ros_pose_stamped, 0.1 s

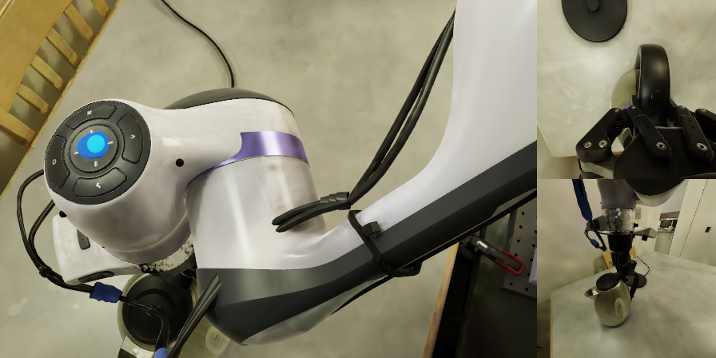R 585 332 187, -1 0 -100, -99 13 1, 43. Camera 445 410 803, 13 -34 -93, -93 -36 0
pose: {position: {x: 0.5851, y: 0.3315, z: 0.1869}, orientation: {x: 0.661, y: -0.750, z: -0.003, w: 0.003}}
gripper: {position: 0.0431}

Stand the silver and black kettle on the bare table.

pose: {position: {x: 0.5868, y: 0.3290, z: 0.1837}, orientation: {x: 0.661, y: -0.750, z: -0.003, w: -0.003}}
gripper: {position: 0.0034}
